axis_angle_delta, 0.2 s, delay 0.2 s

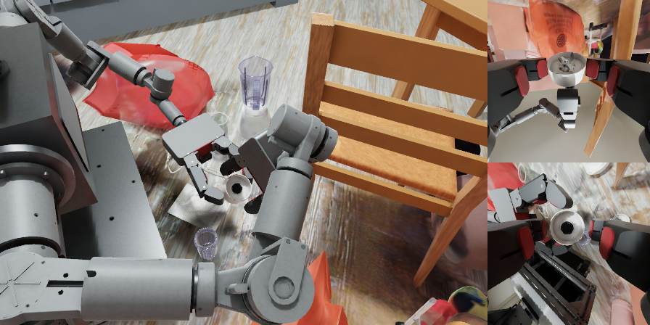R 434 -90 341, -14 52 -84, 23 -81 -53, 106. L 432 -78 322, 25 -96 -13, 97 24 7, 62. Camera 190 -667 1179, 27 60 -76, 91 -41 0

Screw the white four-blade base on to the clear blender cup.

right position: -0.1 0.0 -0.2; rotation: -0.08 0.70 0.71 0.2; gripper: 10.5
left position: 0.0 -0.2 0.2; rotation: 0.93 -0.37 0.05 0.4; gripper: 5.1
